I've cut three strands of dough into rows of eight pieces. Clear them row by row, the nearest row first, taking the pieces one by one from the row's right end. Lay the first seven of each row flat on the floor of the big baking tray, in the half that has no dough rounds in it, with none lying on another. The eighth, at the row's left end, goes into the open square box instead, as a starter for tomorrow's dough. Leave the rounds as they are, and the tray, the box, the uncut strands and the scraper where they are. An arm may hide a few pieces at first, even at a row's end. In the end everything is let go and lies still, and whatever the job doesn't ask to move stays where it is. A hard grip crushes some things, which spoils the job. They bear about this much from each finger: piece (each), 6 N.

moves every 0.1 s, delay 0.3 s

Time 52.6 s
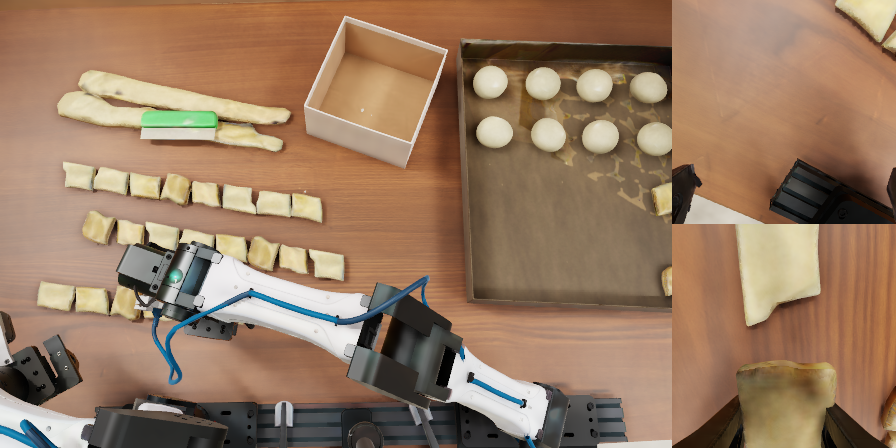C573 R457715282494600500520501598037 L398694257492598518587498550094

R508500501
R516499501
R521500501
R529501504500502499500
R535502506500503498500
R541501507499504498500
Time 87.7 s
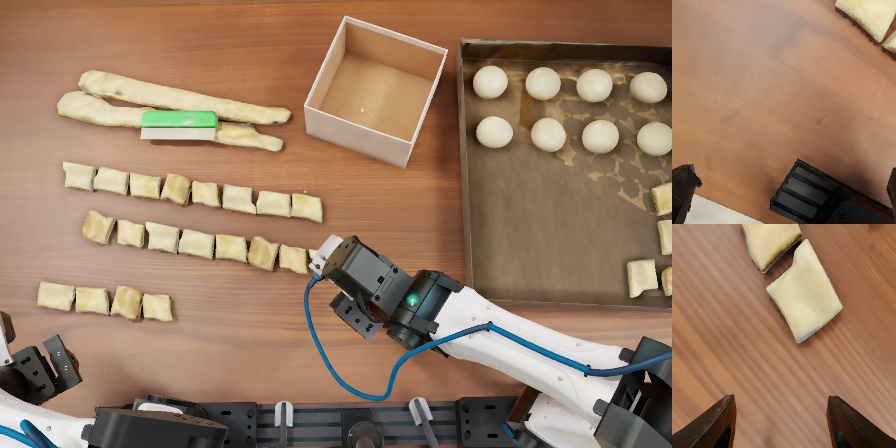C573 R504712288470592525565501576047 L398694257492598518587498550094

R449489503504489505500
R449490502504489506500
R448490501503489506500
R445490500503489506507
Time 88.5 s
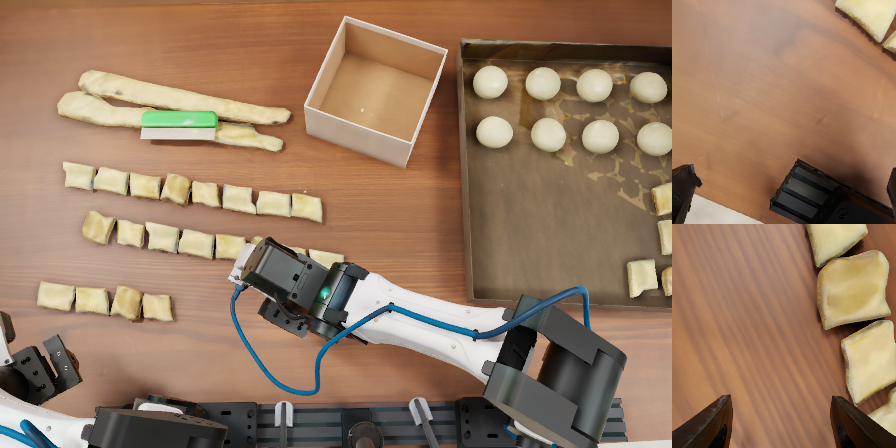C573 R477714288462591518547502588052 L398694257492598518587498550094

R446492497502490504500
R448493496502490504500
R448493496502491504500
R448493496502491504500
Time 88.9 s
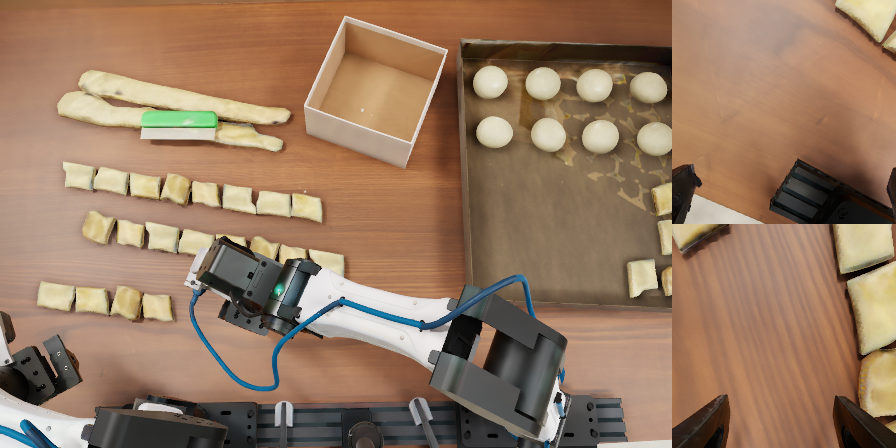C573 R461715288458590515538502593053 L398694257492598518587498550094

R447493495502492504500
R462492496502494504500
R465493496502495504500
R467493496501496503500
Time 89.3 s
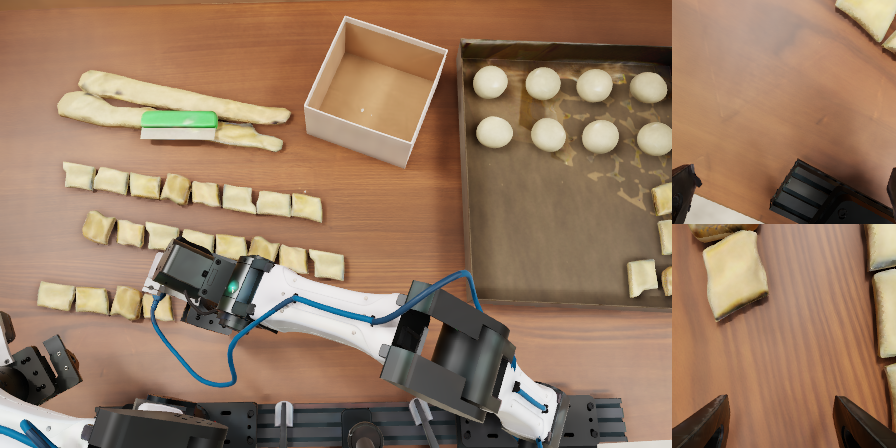C573 R447717288457589511530503595053 L398694257492598518587498550094

R464494497502497504500
R469496495502497503500
R474497495501498502500
R477496497501499503500
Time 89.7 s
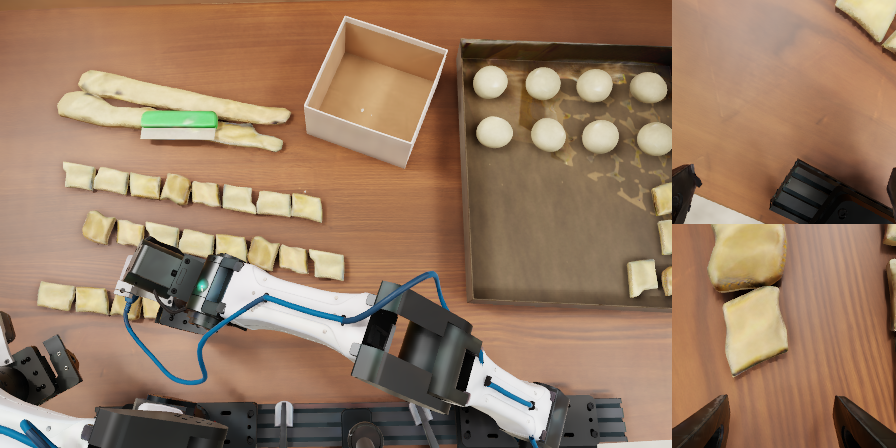C573 R438717287455589509526503597053 L398694257492598518587498550094

R479495497502499503500
R482495497502499503500
R483495496502499503500
R483496496
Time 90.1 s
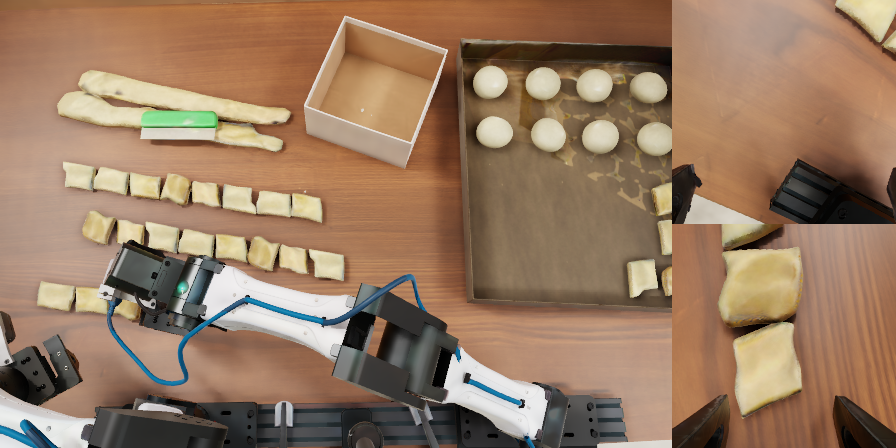C573 R432719287455589508524503597053 L398694257492598518587498550094

R483496497
R485495497
R488494497
R490492497
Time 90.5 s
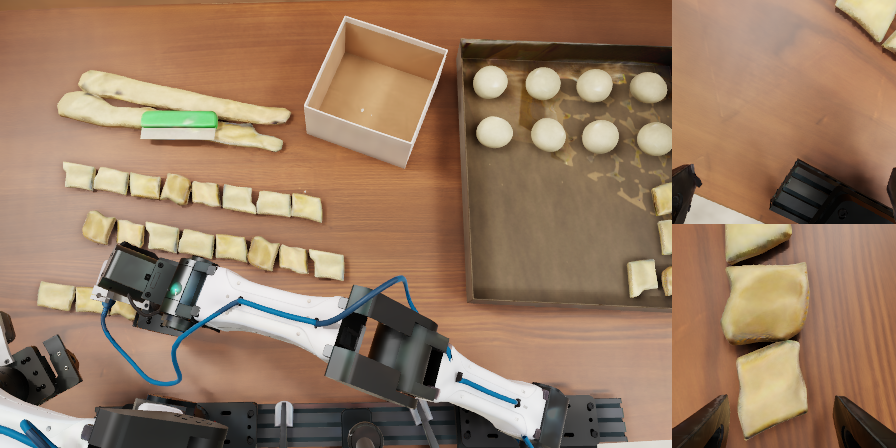C573 R429721287454589508523503597053 L398694257492598518587498550094

R490492497
R490492497
R490492498
R493493498
R496497500
